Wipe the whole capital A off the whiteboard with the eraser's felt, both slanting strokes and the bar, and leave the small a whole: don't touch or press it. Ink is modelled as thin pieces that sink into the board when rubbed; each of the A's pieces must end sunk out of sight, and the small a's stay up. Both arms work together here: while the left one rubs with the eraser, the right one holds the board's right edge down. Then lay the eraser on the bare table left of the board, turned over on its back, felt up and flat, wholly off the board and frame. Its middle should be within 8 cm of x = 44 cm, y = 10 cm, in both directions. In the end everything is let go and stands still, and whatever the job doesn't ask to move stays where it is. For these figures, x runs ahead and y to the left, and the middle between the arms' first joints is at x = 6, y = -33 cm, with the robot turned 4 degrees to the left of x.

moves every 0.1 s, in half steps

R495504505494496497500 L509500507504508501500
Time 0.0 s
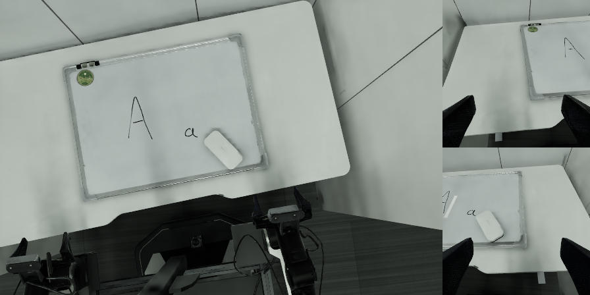C584 R535783249482556581598507517101 L385783220486557581599501515100

R491506509488492497500 L521502513508518499500
R482512516481486494500 L539502525510532497500
R477514521477482491500 L552500535513542496500
R472510527477482489500 L565500543509546493500
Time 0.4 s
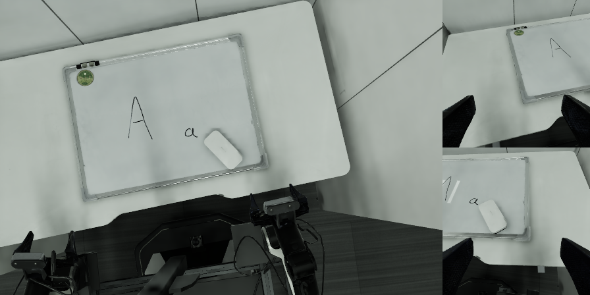C584 R533787251478566572597506524101 L390784224500554584600501500100

R472508531477480489500 L575502546505548491500
R472508533477480487500 L581504549497548490500
R469508534477482487500 L584506549493546489500
R480504528487488490500 L562504536493532491500
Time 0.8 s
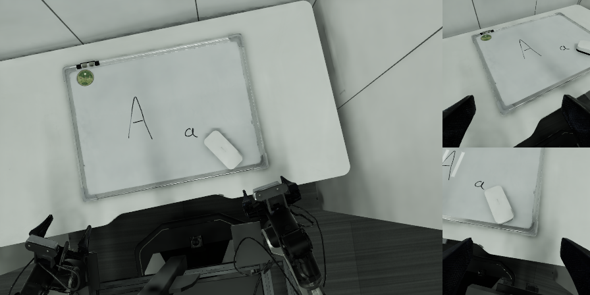C584 R528789255476578558594504534101 L401786231523555580597497474100

R480504528489490493500 L564506536493528491500
R480506528489488493500 L570508539489528493500
R478506529487488492500 L572510539489528493500
R474508529487488492495 L576510540491526493495
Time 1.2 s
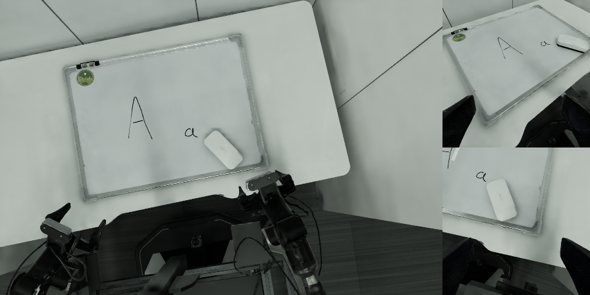C584 R525791257476583551592503539101 L410788235535559572592493461100

R474510531487488490495 L580508540493524493495
R474514533487486490500 L583508543493524491500
R483506526493492493500 L560502532497514492500
R480508528493490493500 L558502534499512494500
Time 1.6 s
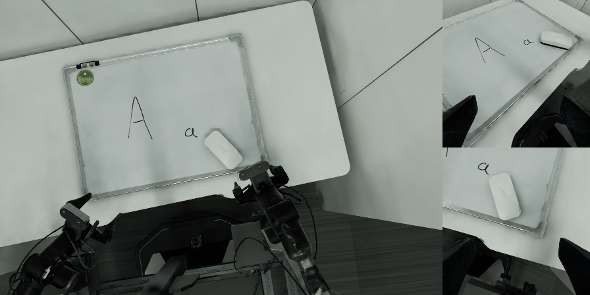C584 R522794261478588541589502545097 L422791241546562563585488449096

R474514531491488493500 L568504535499512494500
R469518536489486491500 L579510542499514496500
R476512529493490493500 L558502532501508494500
R474514531493488493500 L560504532503506494500
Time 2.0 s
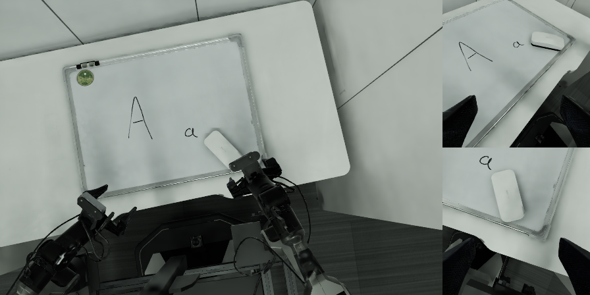C584 R518797265480592534587501549097 L432794246551563558581486444096

R469520534491486493500 L568510533503508494500
R462528542489484491500 L582516539503508494500
R472518531495488493500 L558508532504506497500
R472522533495488495495 L559508530506504497495
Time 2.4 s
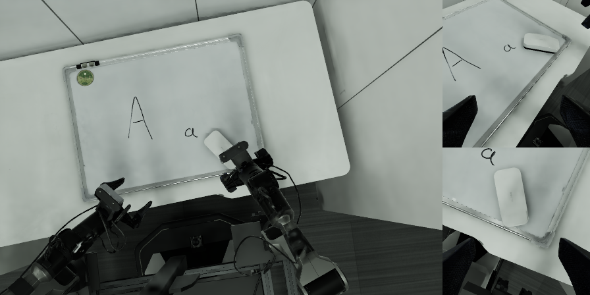C584 R514802269483595526583500555096 L442798250554564556579486440095

R469528534493488493495 L567514531508504497495
R460534541491486493500 L580518534508504497500
R470526532495490495500 L559510528508502497500
R472528531497488496500 L559512526510500497500
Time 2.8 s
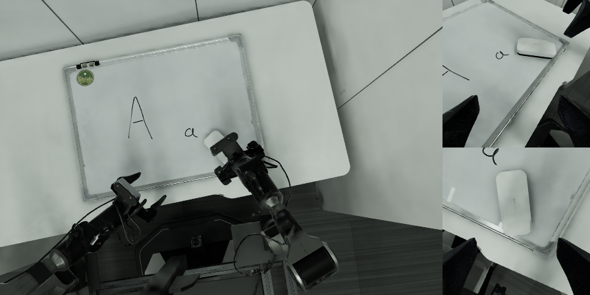C584 R510807273485597520580500559092 L451801254555562556577488437092

R470532532497488496500 L567518527512500500500
R467538536495486495500 L573522529512500500500
R474528529496490498500 L555514525510500499500
R477526525496492498500 L548512522510498499500
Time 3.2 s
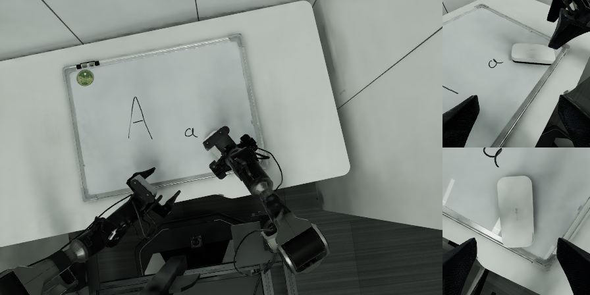C584 R506813277487598515577500564092 L462805258555560558576492435092

R479524522498492498500 L544512518510498499500
R481524520498492498500 L542512515510498499500
R484520518498494500500 L534510514510498499500
R486516516498494500500 L528506514508498499500
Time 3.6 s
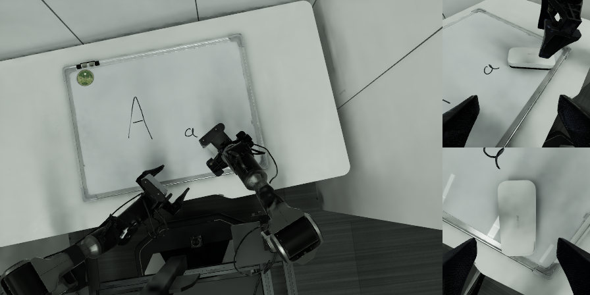C584 R504817279488599512575501566092 L467808260555557561576496435091

R486514514 L525504511508498499500
R488512513 L523504509506498499500
R488512513500496500500 L521504509506498499500
R488510513 L521504509506498499500
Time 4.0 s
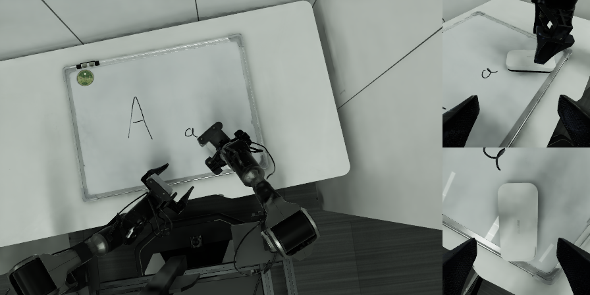C584 R503819280488599511574501567092 L470809261555556562576498435091

R488510513500496498500 L521504509506498499500
R491508511 L515502506
R493504509 L509498505
R495502507 L506496503
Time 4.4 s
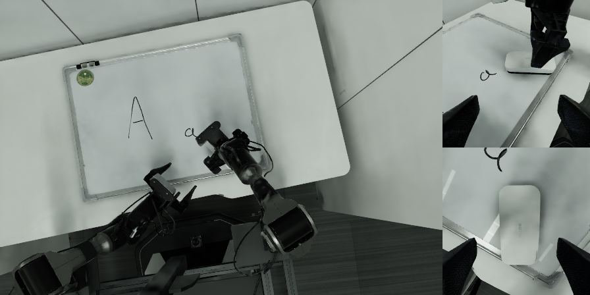C584 R502820281489599510573501568092 L472810261554555563576499435091

R495500507 L506496503
R495500507 L506498503
R497500508 L506498503
R497500508 L504498502
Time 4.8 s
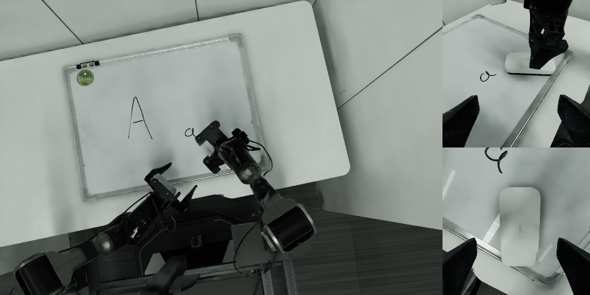C584 R501820281489599511573501568092 L472810262554554564576499435091

R499502504
R500500502
hold
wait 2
R493510511496500498495
